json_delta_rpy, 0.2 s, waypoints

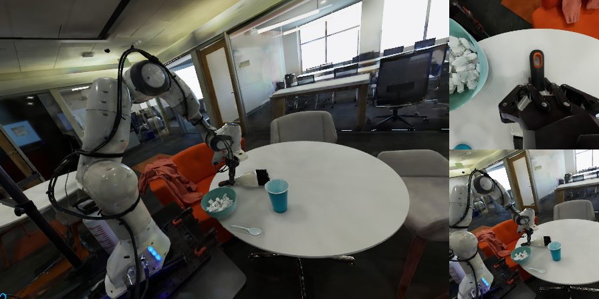R 494 91 19, -18 19 -97, 71 70 0, 37. Camera 48 -582 550, 52 77 -37, 74 -62 -25

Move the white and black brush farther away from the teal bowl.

{"arm": {"position": {"x": 0.9, "y": 0.8, "z": 0.6}, "rotation": {"roll": 0.1, "pitch": 0.0, "yaw": 0.3}, "grip": 0.00}}
